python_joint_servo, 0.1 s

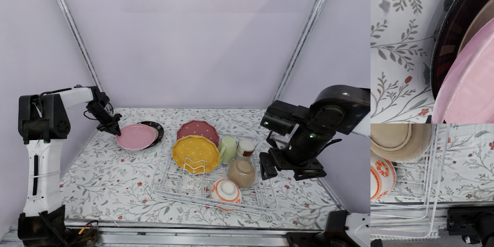R joints 46 74 72 -89 -1 46, 131 -262 190, -1 -1 -100, -1 -100 1, 94. L joints 5 137 117 -77 22 3, 439 376 61, -7 -37 -93, 7 -93 37, 4. Camera -93 8 579, 77 2 -64, 2 -100 -1
right.servo_j([0.799, 1.292, 1.254, -1.547, -0.010, 0.802])
right.gripper.move(0.094)
left.servo_j([0.080, 2.383, 2.048, -1.353, 0.376, 0.047])
left.gripper.move(0.004)

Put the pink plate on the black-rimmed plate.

left.servo_j([0.069, 2.416, 2.018, -1.215, 0.545, 0.011])
left.gripper.move(0.000)
